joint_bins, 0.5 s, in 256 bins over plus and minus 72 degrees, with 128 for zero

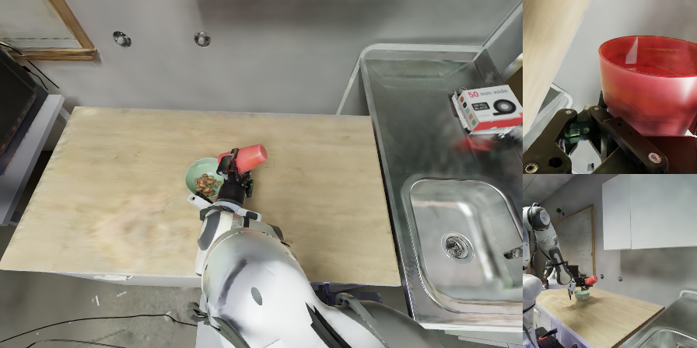R joints 15 -2 15 -154 -135 118 -139, 540 148 177, 98 -16 -11, 18 48 86, 70. Camera 143 86 855, 45 0 -89, 1 -100 0

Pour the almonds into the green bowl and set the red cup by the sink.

133 142 131 120 154 82 180 88
